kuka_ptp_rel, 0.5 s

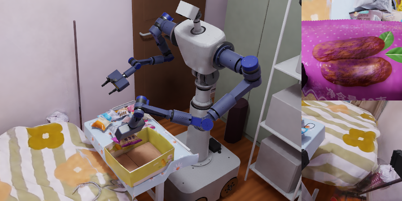R joints -111 67 109 -135 23 32 -10, 444 -437 125, 93 -1 -37, 11 -96 28, 82. L joints 9 91 -47 -54 -62 86 49, 616 117 164, 2 -50 -86, -100 -3 -1, 63. Camera 1245 1294 1315, -46 -68 -56, -83 56 0

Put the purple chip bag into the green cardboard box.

L: PTP_REL {A1 4.61, A2 1.23, A3 1.51, A4 8.53, A5 1.17, A6 -8.55, A7 7.69}
L: GRIP(60.6)
